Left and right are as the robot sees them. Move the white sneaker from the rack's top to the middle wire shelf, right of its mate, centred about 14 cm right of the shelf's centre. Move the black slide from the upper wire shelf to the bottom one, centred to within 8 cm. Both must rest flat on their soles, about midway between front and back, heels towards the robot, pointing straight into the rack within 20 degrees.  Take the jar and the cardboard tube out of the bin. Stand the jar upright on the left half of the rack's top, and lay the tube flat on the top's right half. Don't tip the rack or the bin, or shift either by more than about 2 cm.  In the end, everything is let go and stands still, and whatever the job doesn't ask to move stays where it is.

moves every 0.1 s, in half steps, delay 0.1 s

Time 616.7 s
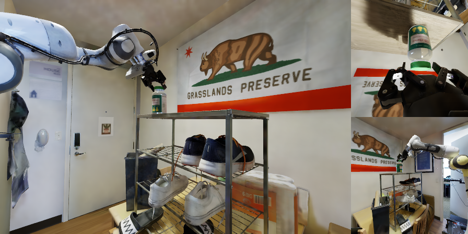C499 R479460453549569553425503566088e386475333

R468448469
R441436471
R423434480
R421448490502502500500
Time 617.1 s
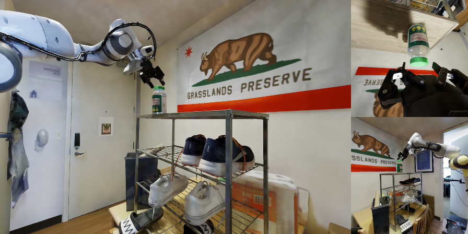C499 R476454451549569553425503566088e385475333

R420466509
R421480523502506501500
R418488535502506501500
R437492528502506501500
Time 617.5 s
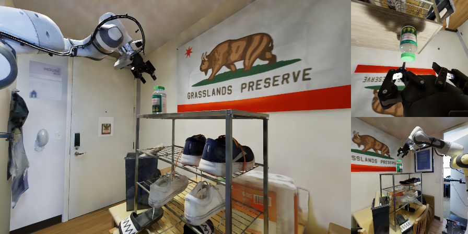C499 R463448453550568554425503566088e382474333

R441502535502508501500
R442510541502508501500
R437518555504508501500
R449516545504506501500
